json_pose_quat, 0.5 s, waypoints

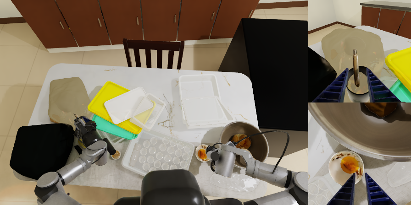R 272 -299 95, 27 -13 -95, -81 -57 -15, 22. L 524 427 123, 79 55 -27, 57 -82 0, 39. Camera 72 7 1215, 44 -1 -90, -6 -100 -2
{"right": {"position": [0.272, -0.299, 0.095], "rotation": [0.008, -0.874, 0.463, -0.151], "gripper": 0.022}, "left": {"position": [0.524, 0.427, 0.123], "rotation": [0.179, -0.761, -0.241, -0.575], "gripper": 0.039}}

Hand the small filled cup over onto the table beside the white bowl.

{"right": {"rotation": [0.007, -0.873, 0.463, -0.150]}, "left": {"position": [0.461, 0.374, 0.121], "rotation": [0.193, -0.806, -0.378, -0.413], "gripper": 0.069}}
